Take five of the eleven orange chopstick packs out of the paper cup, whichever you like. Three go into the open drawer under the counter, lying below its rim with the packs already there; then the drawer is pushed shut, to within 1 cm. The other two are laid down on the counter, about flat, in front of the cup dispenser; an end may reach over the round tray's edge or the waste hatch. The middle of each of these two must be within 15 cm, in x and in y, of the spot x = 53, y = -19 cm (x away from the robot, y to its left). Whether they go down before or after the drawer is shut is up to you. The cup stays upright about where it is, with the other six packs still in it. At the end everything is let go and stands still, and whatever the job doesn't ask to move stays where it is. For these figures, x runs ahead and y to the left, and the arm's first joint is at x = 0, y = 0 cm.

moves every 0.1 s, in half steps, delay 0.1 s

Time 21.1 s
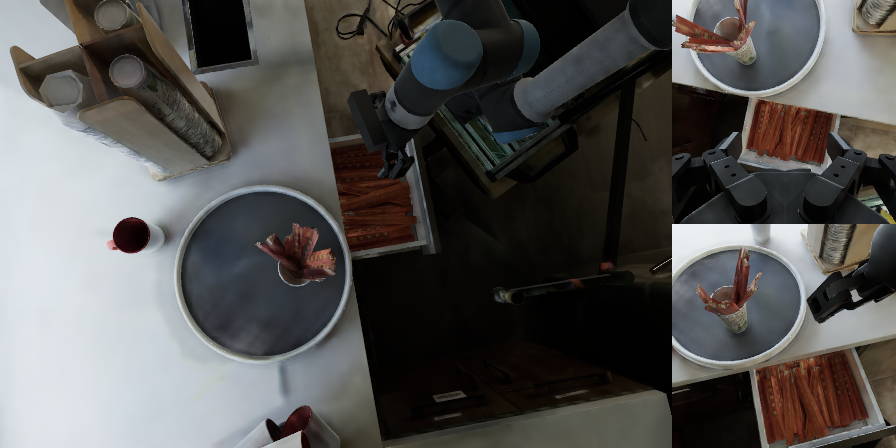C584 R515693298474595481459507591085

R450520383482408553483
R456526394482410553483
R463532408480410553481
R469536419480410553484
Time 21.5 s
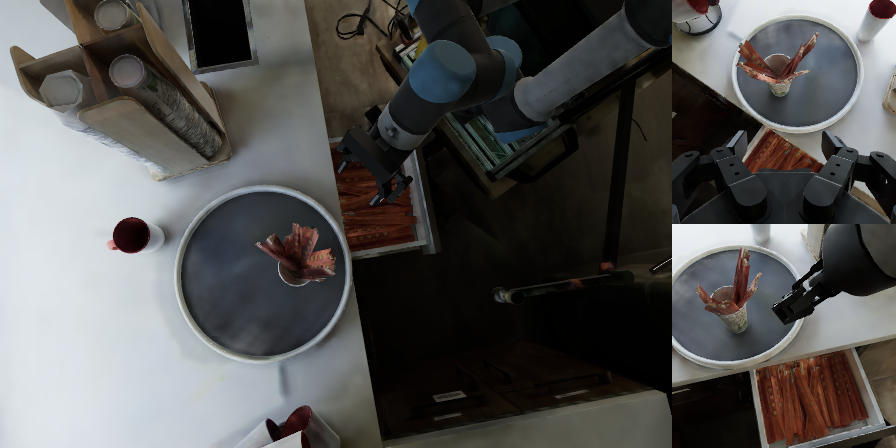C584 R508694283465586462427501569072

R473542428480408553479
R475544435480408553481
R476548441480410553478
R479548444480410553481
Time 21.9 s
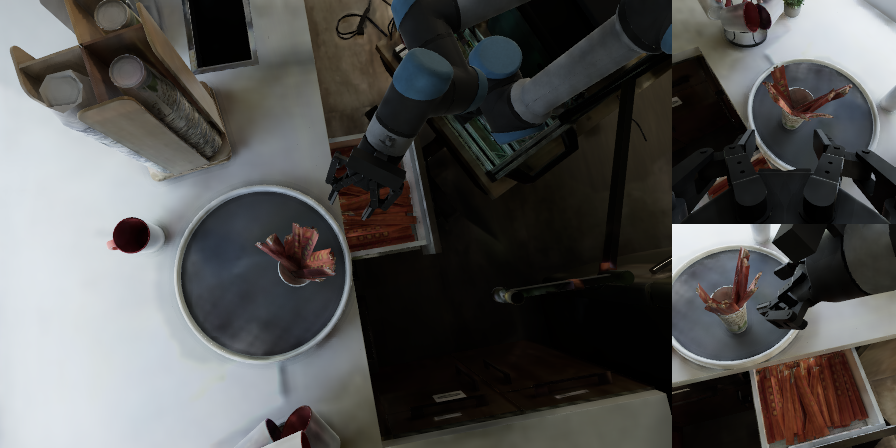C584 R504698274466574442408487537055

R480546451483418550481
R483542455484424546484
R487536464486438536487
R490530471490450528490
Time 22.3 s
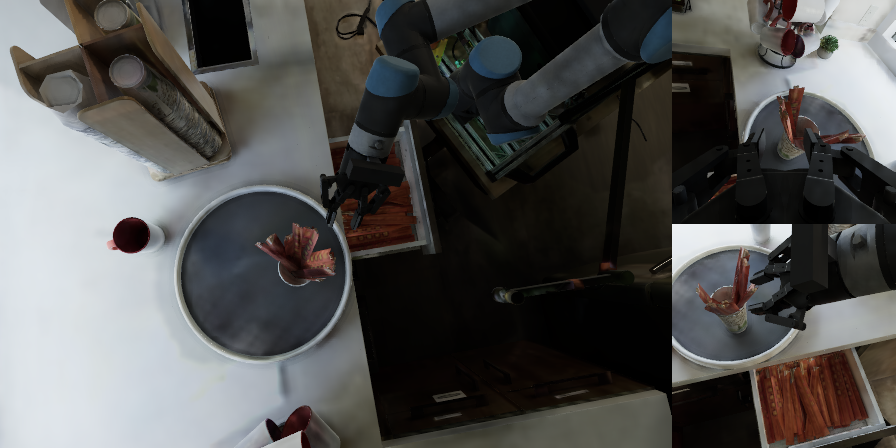C584 R501703267475562426405468505037

R494522482492466519495
R496516489495480511500
R499512496497490505500
R500510498
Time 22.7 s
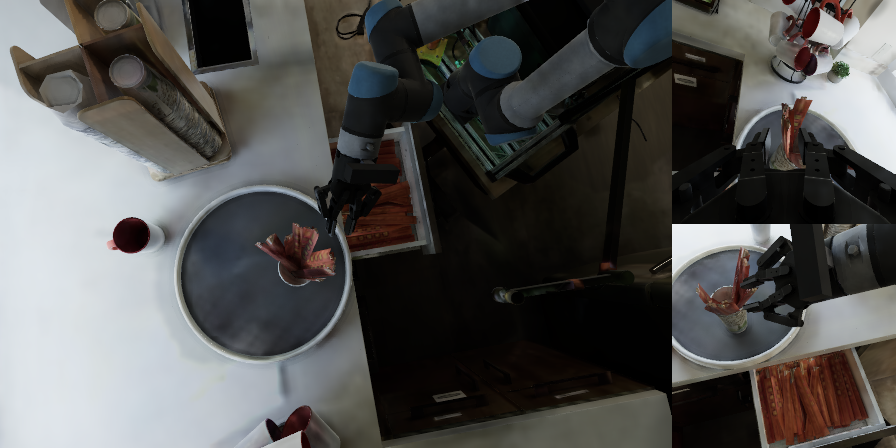C584 R500705265482557420409459491030

R500508500
R500508500
R500506500
R500506500
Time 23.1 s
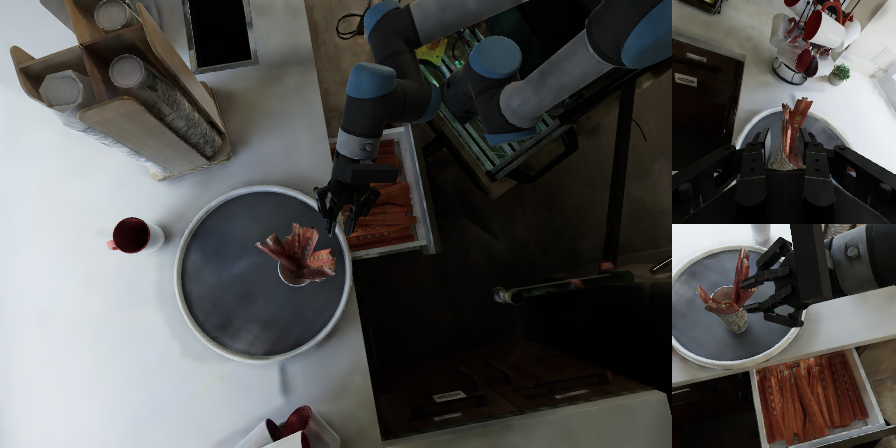C584 R500706264482557419410458490030

hold
hold
hold
hold
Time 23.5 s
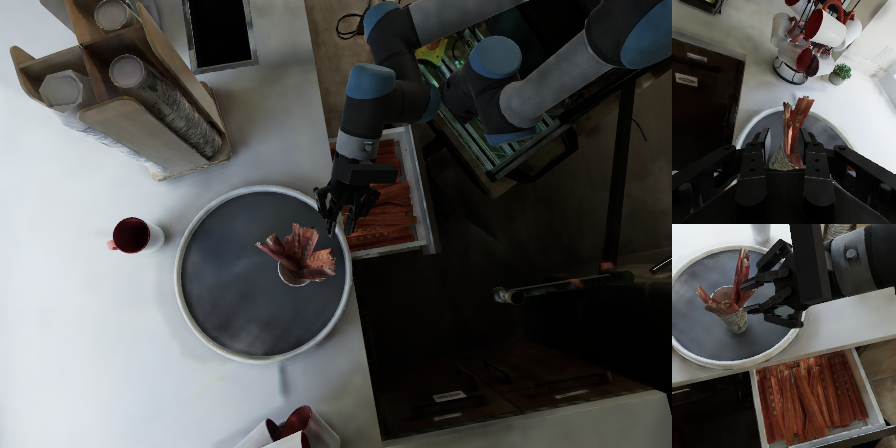C584 R500707264483557419410458490030

hold
R493514486
R484530472
R476544458
R473554447
R475552445
R477548448
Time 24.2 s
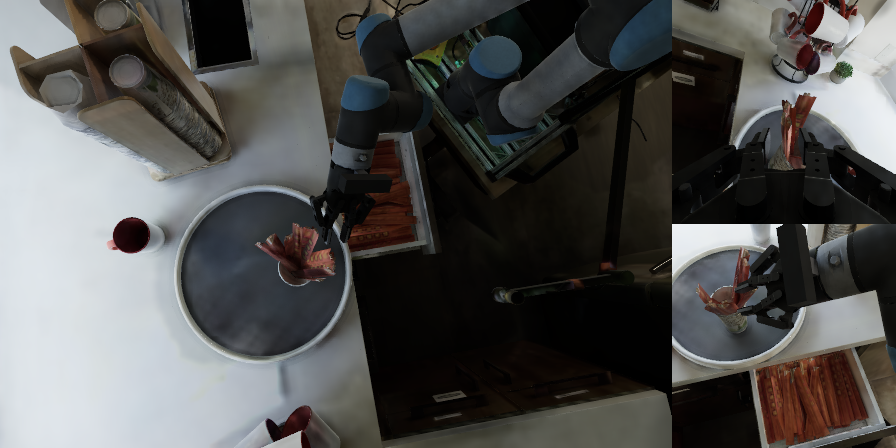C584 R497711260483557420409459490030

R482540453
R485534456
R491524467
R493514478
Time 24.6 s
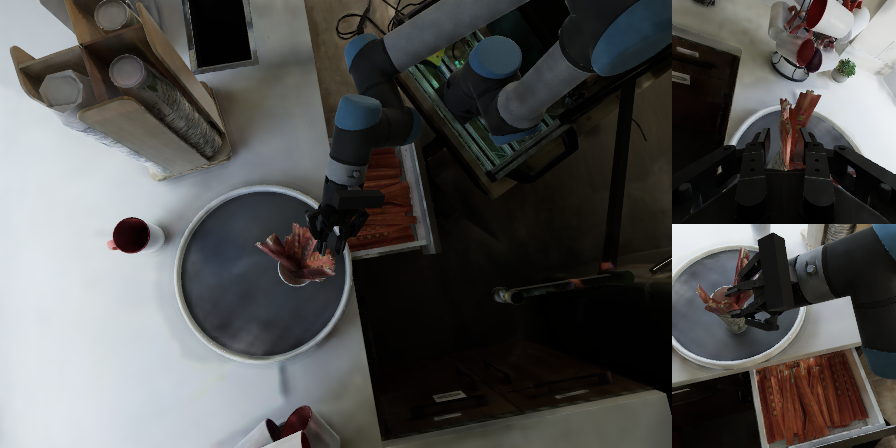C584 R495717255483557420409459490030

R497506487500502500470
R497502493500502500470
R499498496500502500470
R498498498
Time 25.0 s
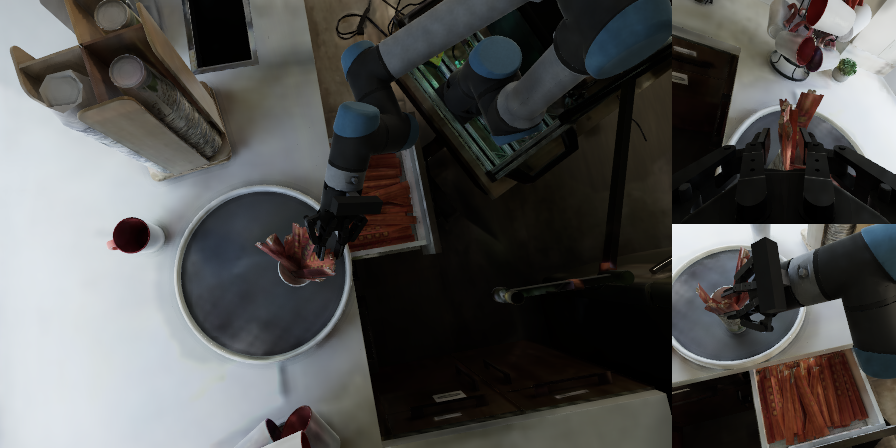C584 R494719253482557420409459491025

R498498498500500502481
R500498498500500502493
R500498498500500500493
R500498500500500500493
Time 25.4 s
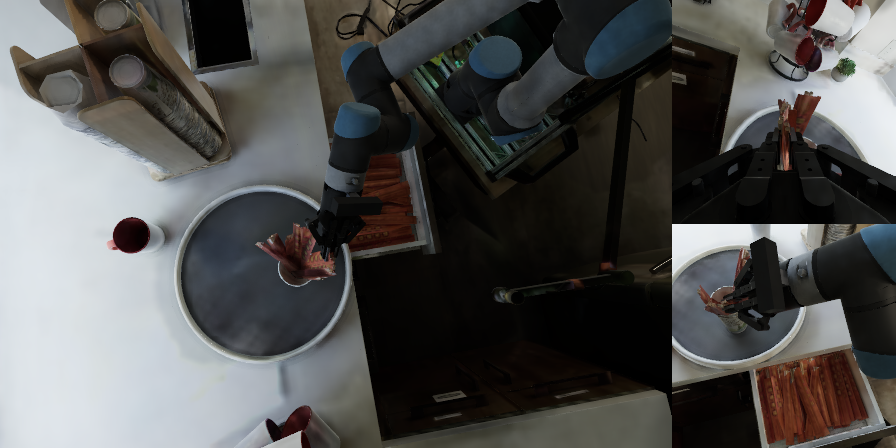C584 R494718252482557420409459491007

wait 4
R508484502
R516468503
R524446503
R532430505
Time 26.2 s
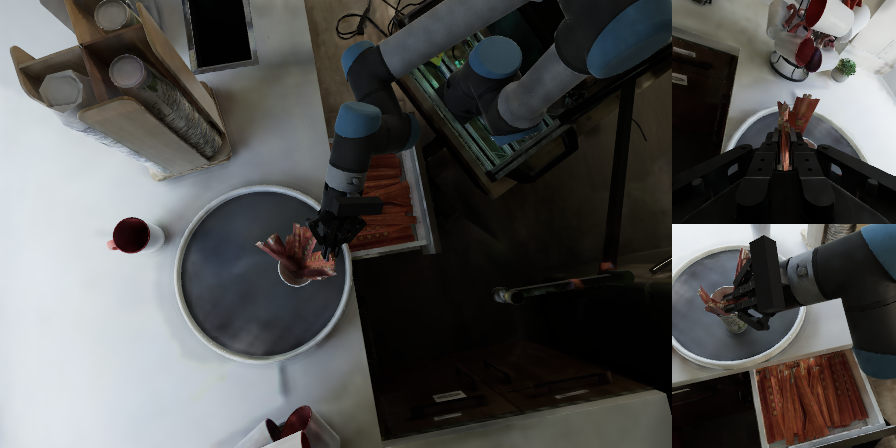C584 R495717253482557420409459491007

R540410507
R546398506
R552386507
R554380508
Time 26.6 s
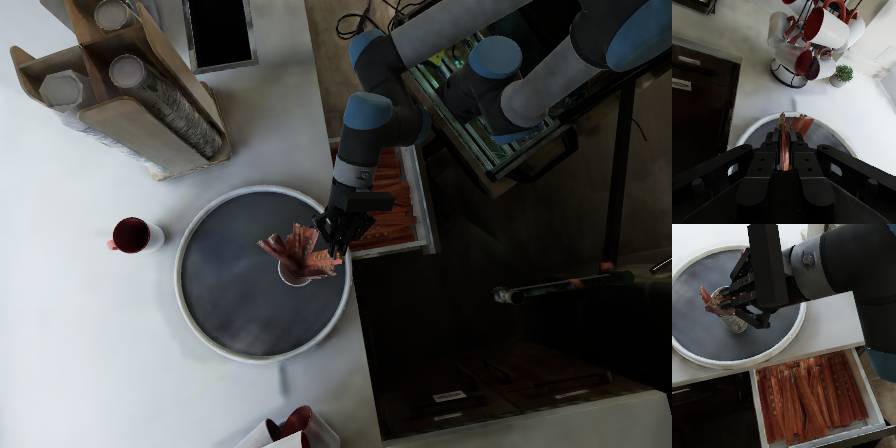C584 R499708253482557420409459491007

R556378508
R558378509
R551390509
R545404508
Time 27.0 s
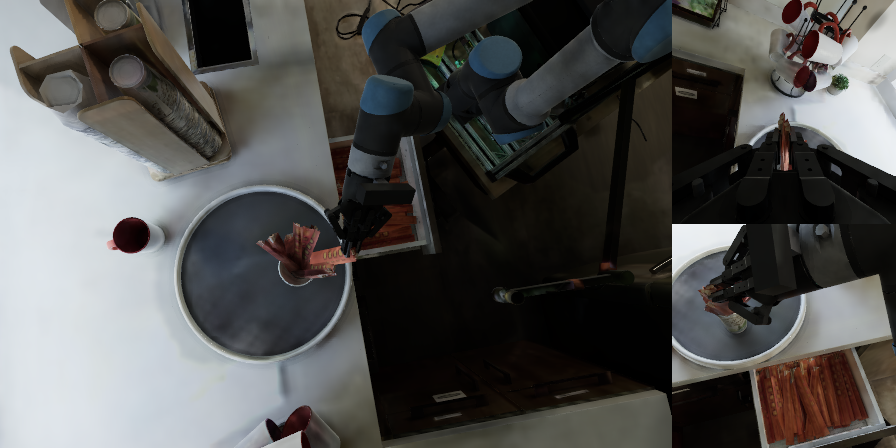C584 R505694254482557420409459491007

R532432505
R522456503
R512474501
R508486502
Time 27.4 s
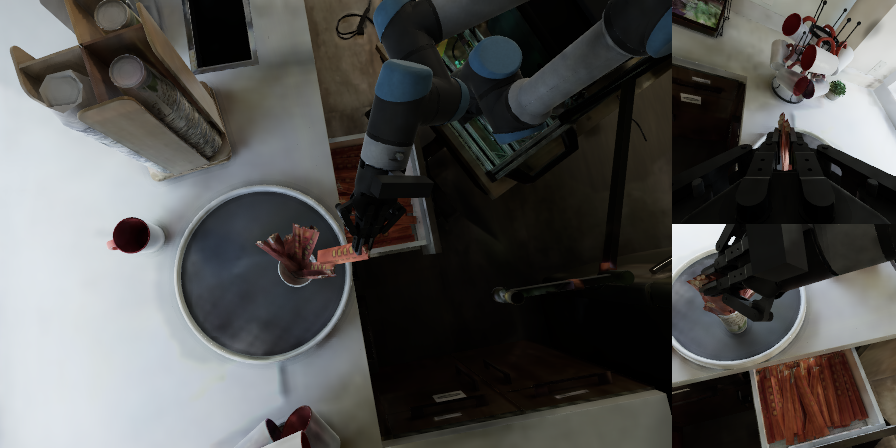C584 R509685255482557420409459491007

R504492501
R502496500
hold
hold
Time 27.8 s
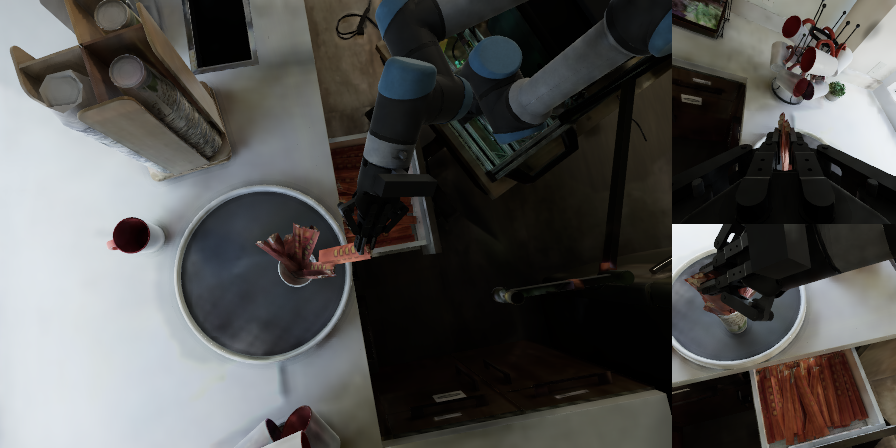C584 R510683255482557420409459491007

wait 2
R502532509514506503493
R506562518526512504493
R513614534550522505493
R520656549568530507493
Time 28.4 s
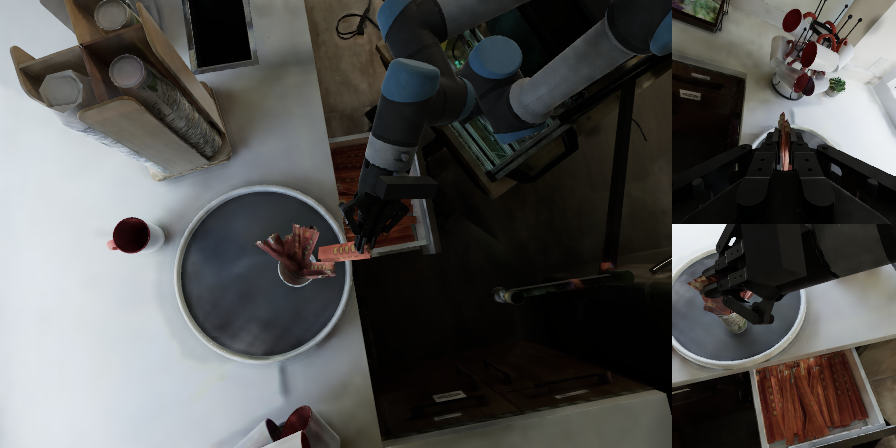C584 R510686256479560423410458491007

R524688560582536508493
R528708570590540510493
R529718574596542509493
R530722576598544509493
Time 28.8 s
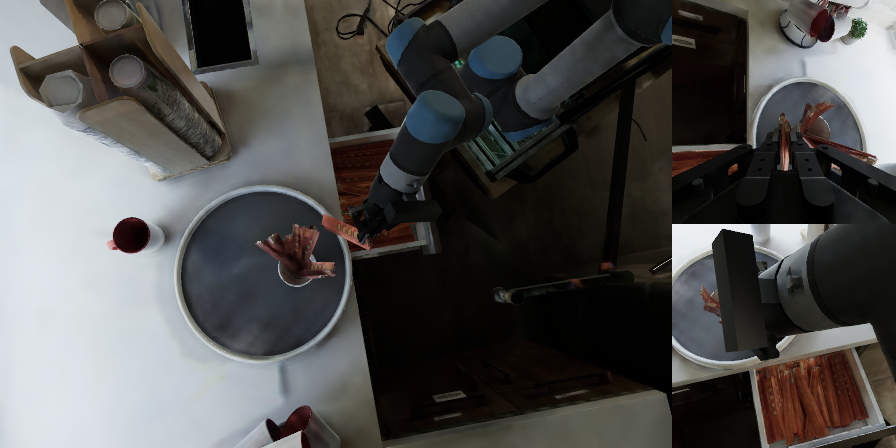C584 R513706262468580449410458491007

R532724577600544510493
R532724577602544512493
R532724577600544512493
R533724575600542512493
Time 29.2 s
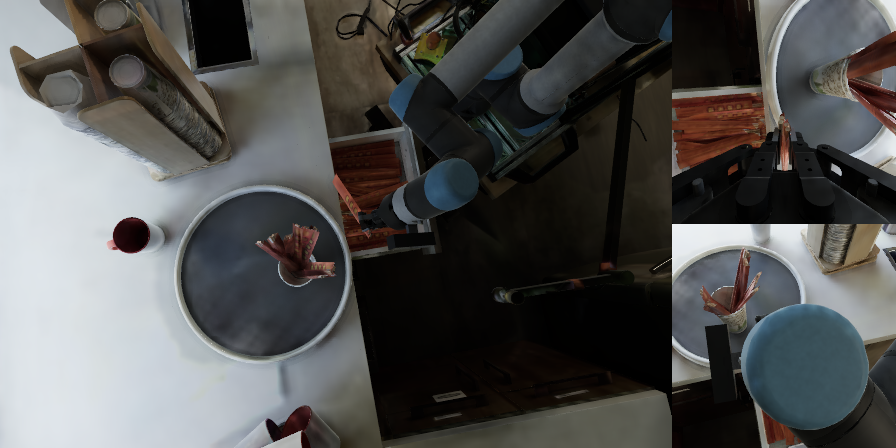C584 R516733271460591491409459491007

R530726568590538511493
R528728561582534510493
R521728545562524507493
R517730534544518506493
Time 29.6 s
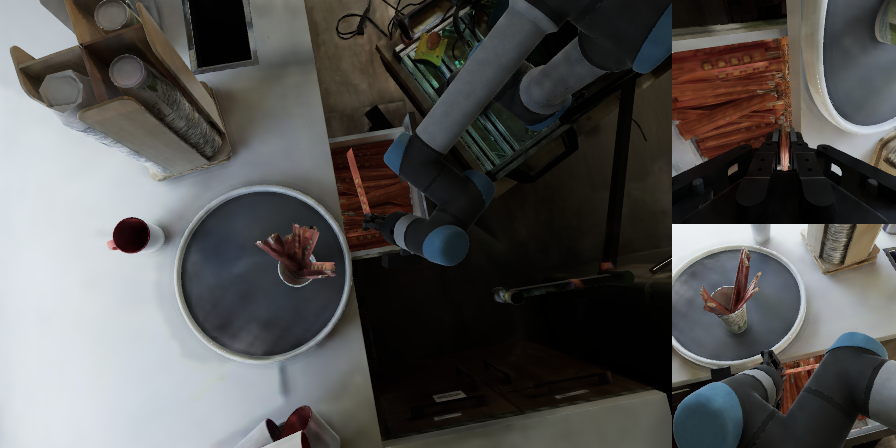C584 R519760279458585532410458491007

R511710523528510502493
R509692516516506501493
R506654511508502500493
R505624507
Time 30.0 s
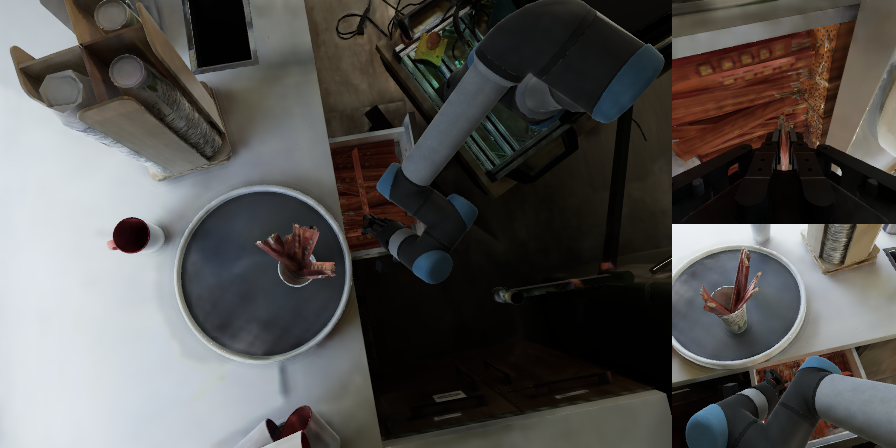C584 R521784281458578546410458490007

R505584507
R505554505
R505532505502500498515
R503518505502500498515
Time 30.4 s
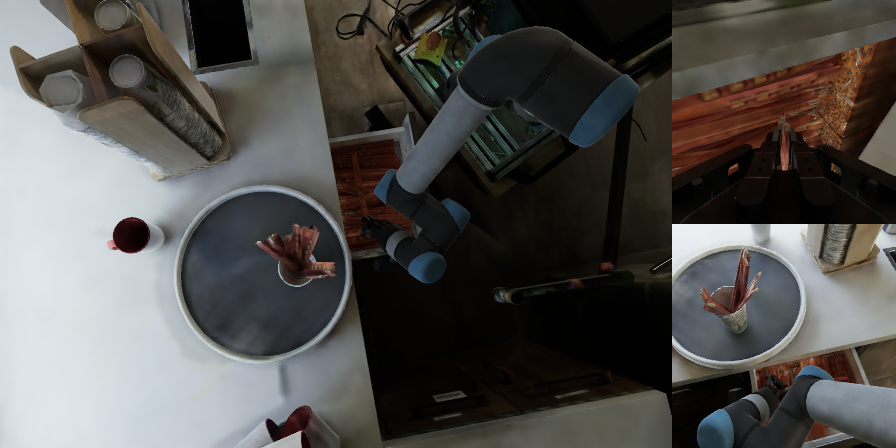C584 R521796282458578547410458490007

R503512505502500498515
R503508505502500498515
R503506505500500500509
R502504502
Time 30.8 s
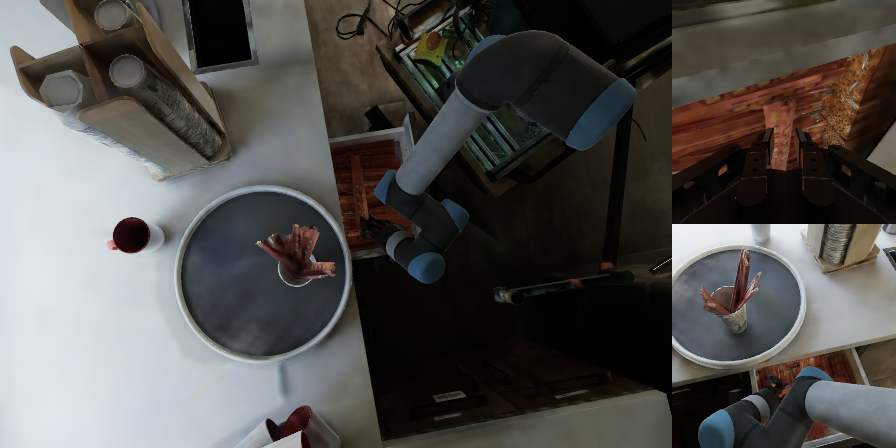C584 R521797282459578547410458490022

hold
hold
hold
hold
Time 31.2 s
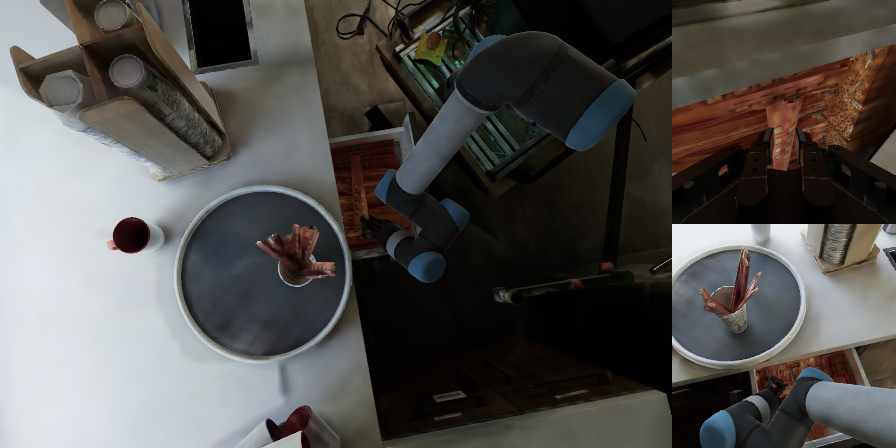C584 R521798282459578547410458490022

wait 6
R503470497
R506444493
R511402486
R514372481
R515346477498502502500
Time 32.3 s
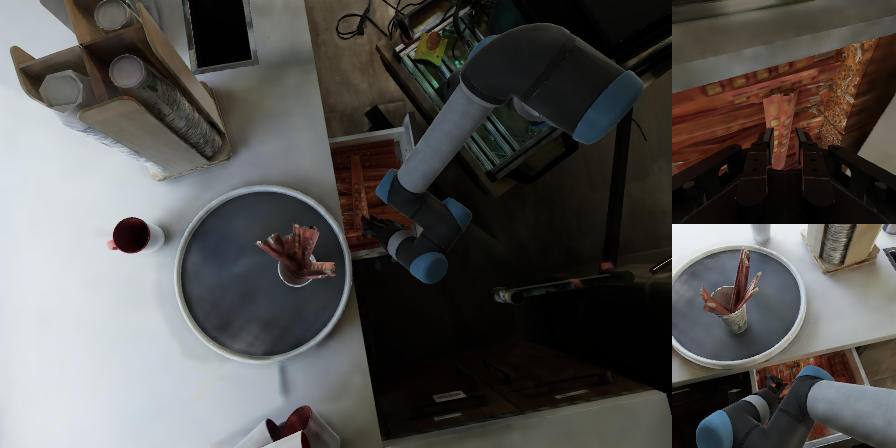C584 R522792282459578547410458490022

R514332472495506503500
R504320464482516508500
R495312458470526516500
R481308449454538523500
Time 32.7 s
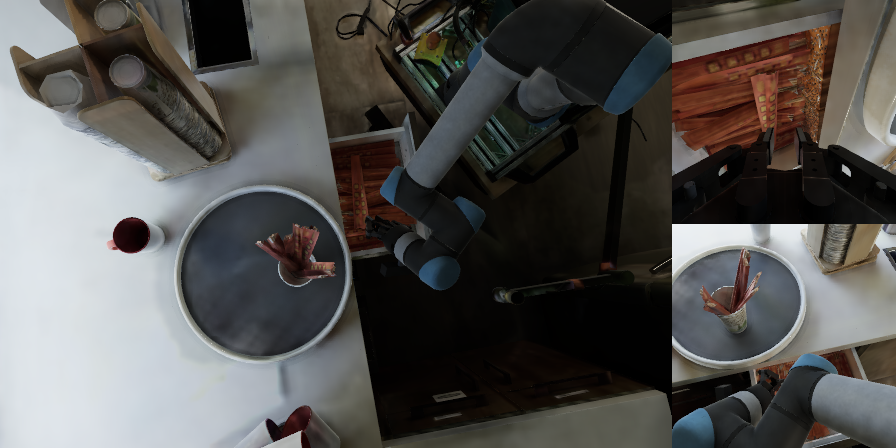C584 R523773278459578547410457493022

R470308442442546530500
R461314436433554534500
R455320435429558536500
R451334434426560537500
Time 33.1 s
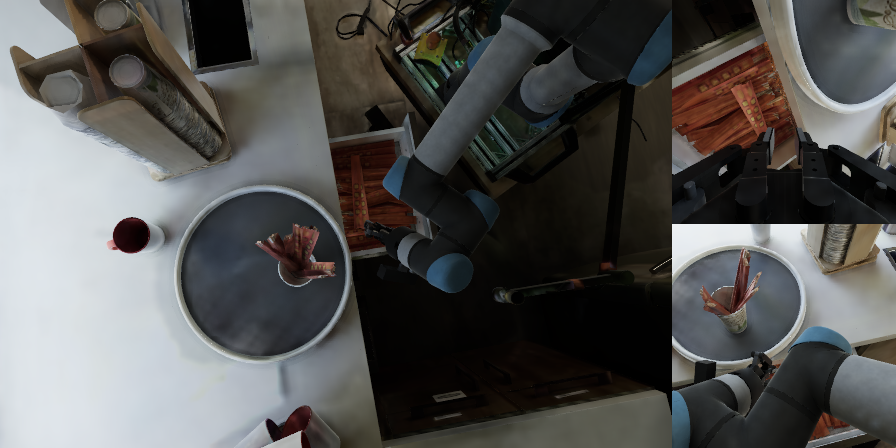C584 R520751272457583537417448519022

R451344434426562537500
R449356434426562539500
R449366434424562539500
R449376434424562539500
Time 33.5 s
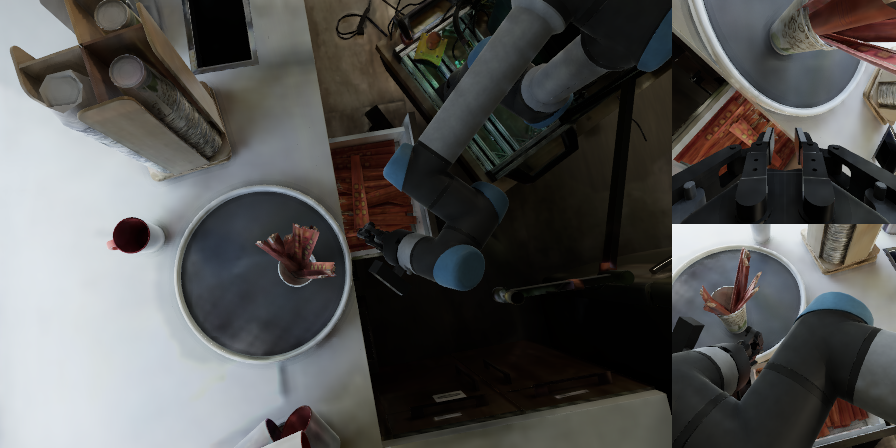C584 R515733264451584523434448554022

R447384433424562539500
R447392433424562539505
R447398433424562539505
R449404434426560539506
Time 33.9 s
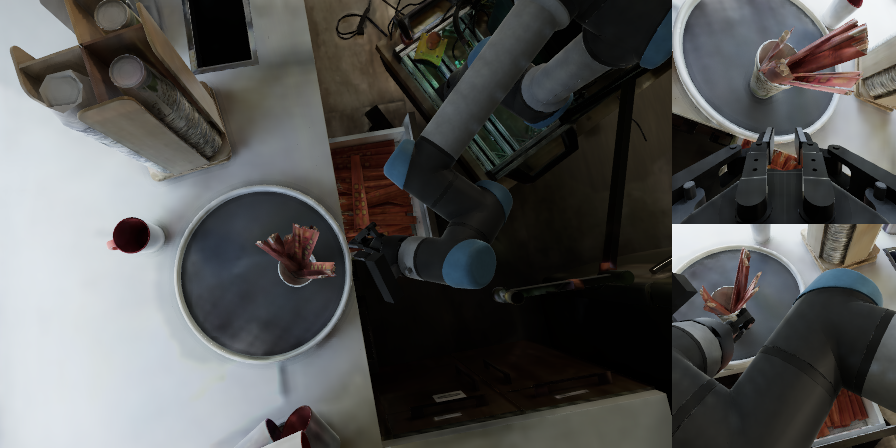C584 R508719256442581511460461583022

R449408434426560539506
R454418439431556534500
R457426444438550531500
R465440453449542526500
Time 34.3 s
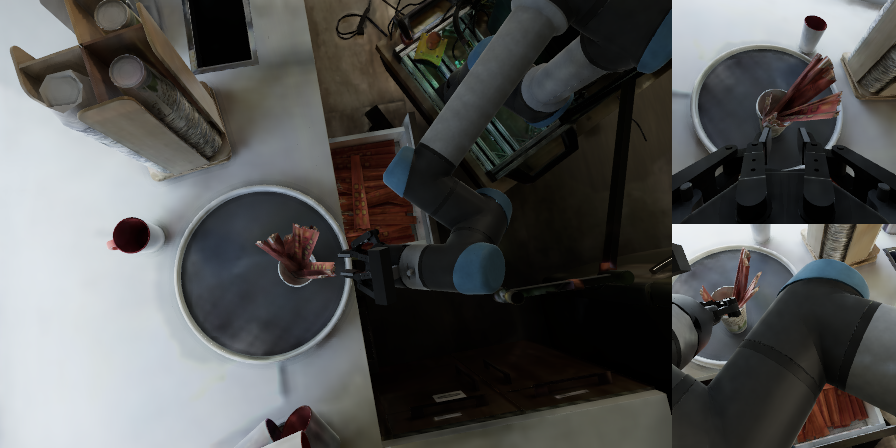C584 R502708248431573503488484598028

R473454463459532520500
R481470473472522514500
R489482483484514509500
R494490490491508504500
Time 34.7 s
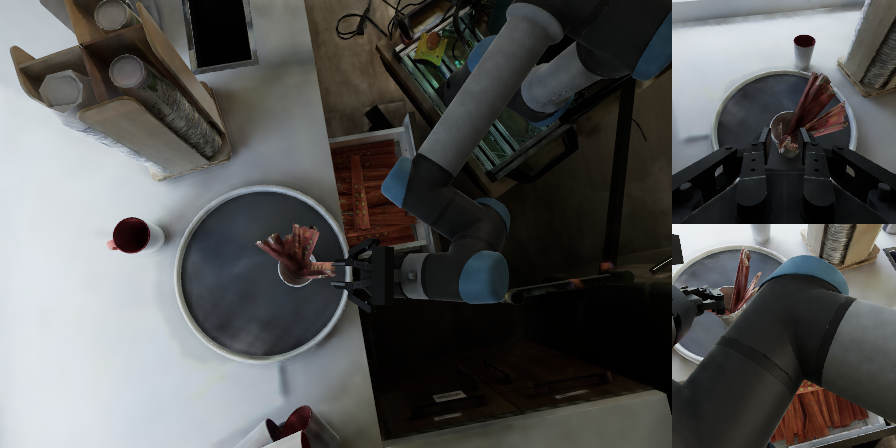C584 R499702243425567501503502600028

R497496493
R499498496
hold
hold
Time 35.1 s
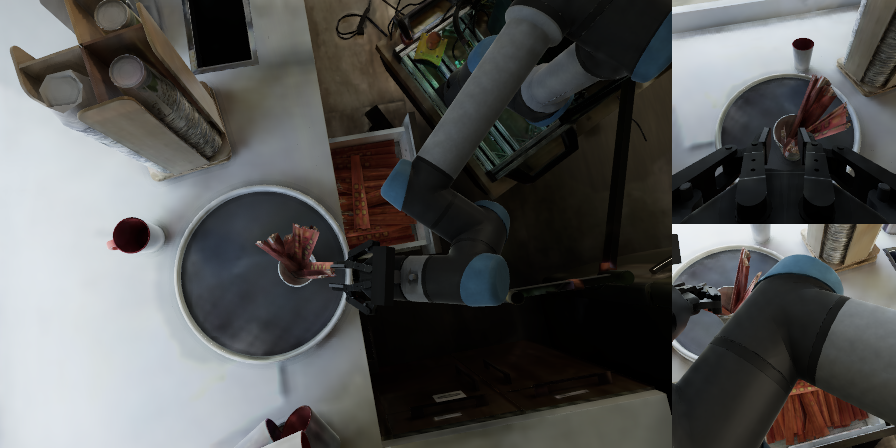C584 R498702243425566501505505600028

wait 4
R487518501
R475534501
R463550500
R455560500500498498500
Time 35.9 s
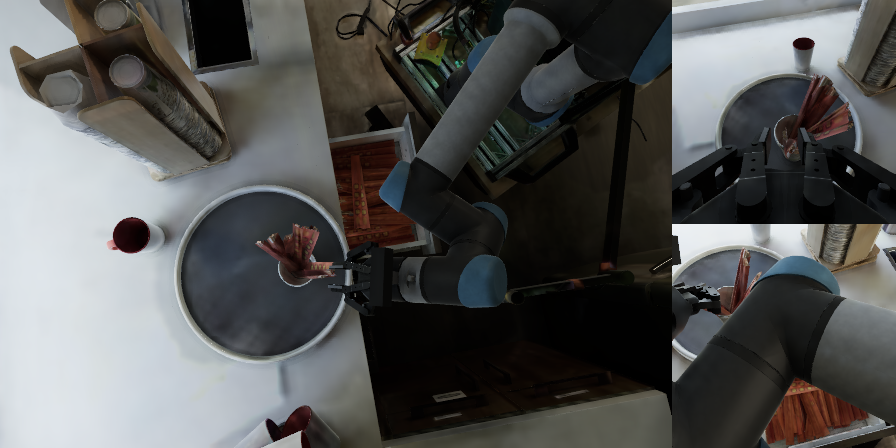C584 R497703242424566501506505600028

R454560502
R456556503
R460548504
R463542502
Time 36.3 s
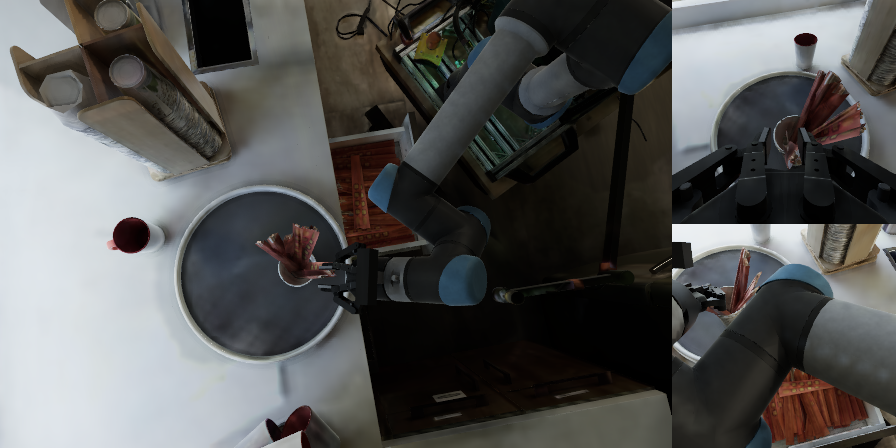C584 R492709242425566500505505600028

R473532502
R481522502
R489514502500500500472
R493510503500500500472
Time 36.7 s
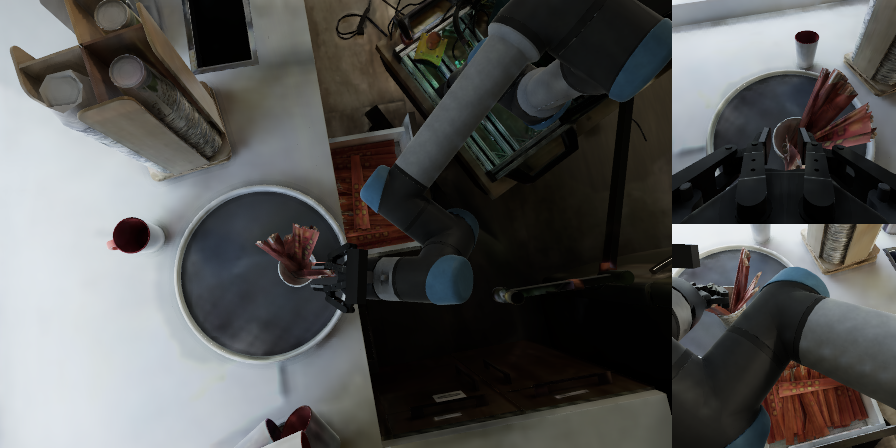C584 R489713242425566500505505600028

R497506503500500500472
R497506503
R500504502500500498482
hold
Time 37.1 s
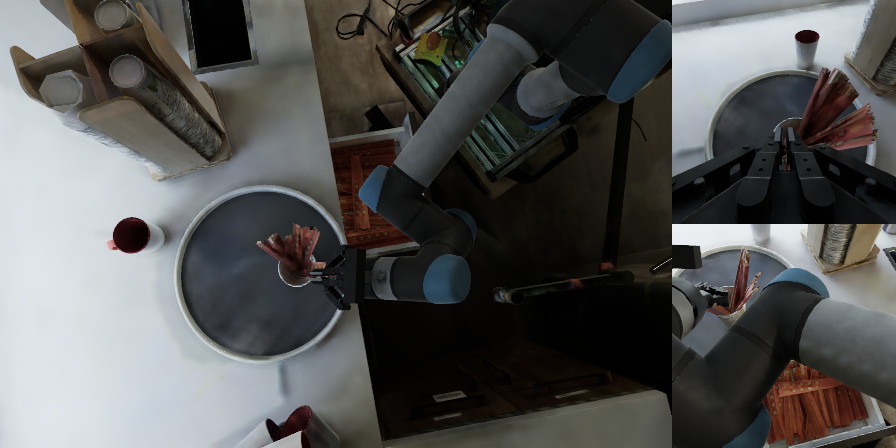C584 R488714242425566500505505600004

hold
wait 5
R506484501
R510470502
R516454501
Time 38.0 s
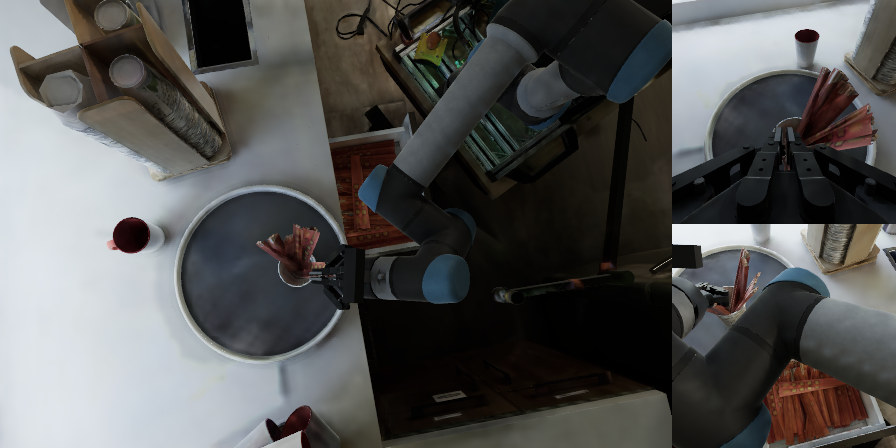C584 R488714242425566500505505600004

R518438502
R524420501
R526406502
R530398503
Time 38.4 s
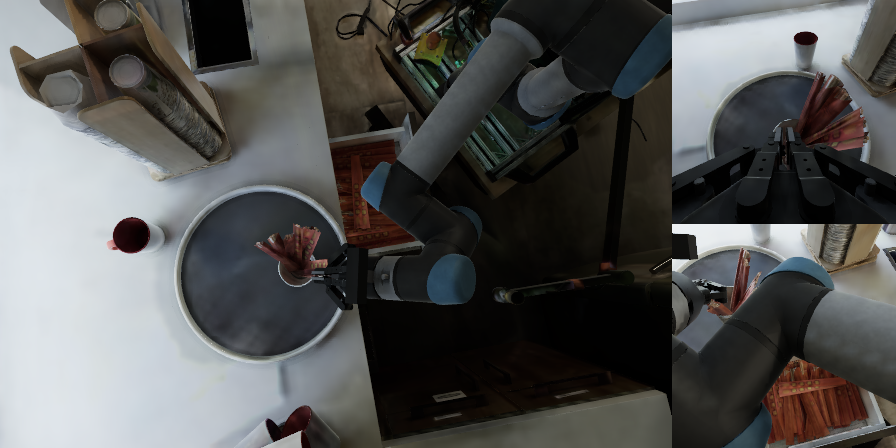C584 R490709243426567501505504600004

R530392503
R532386503
R534382503
R538374504
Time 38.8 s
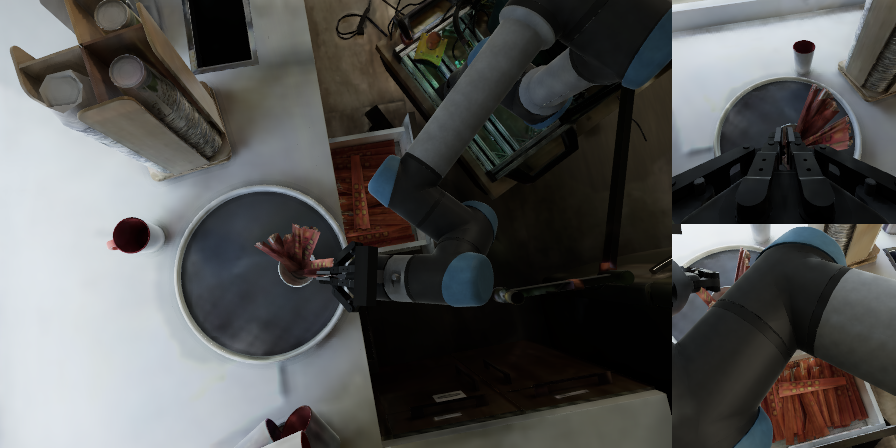C584 R493698243426567501505504600004

R540366505
R544354506
R546346504
R547340502
